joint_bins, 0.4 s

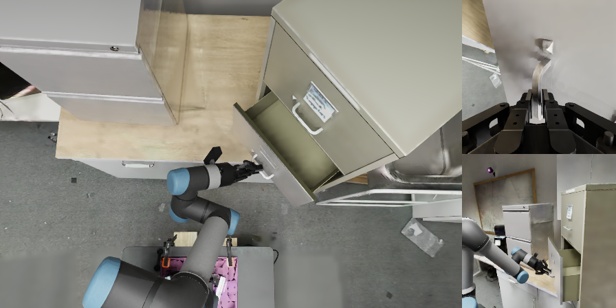R joints -201 -78 133 -191 -137 -68, 455 -221 224, 21 -86 -46, 31 -39 87, 11. Camera 266 -135 1414, 20 0 -98, 1 -100 0

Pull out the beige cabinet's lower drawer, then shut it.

123 134 120 126 132 123 0
